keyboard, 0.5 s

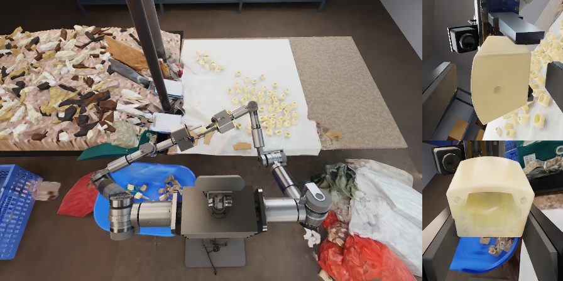R -34 1050 631, -88 31 -35, -20 43 88, 32. L -60 1043 628, 92 -13 37, 27 89 -36, 53. Camera 1518, 0 88 47, 100 0 0

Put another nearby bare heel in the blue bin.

R> s1 x6 L> f1 x37
